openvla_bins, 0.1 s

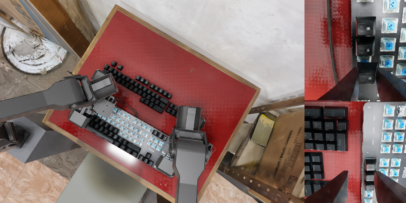R 78 121 758, 0 5 100, -51 86 -4, 23. L -193 -5 840, 3 5 100, -50 87 -3, 12. Camera 890, 0 -10 -99

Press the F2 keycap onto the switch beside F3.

128 128 128 128 128 128 67 128 128 129 128 128 128 16
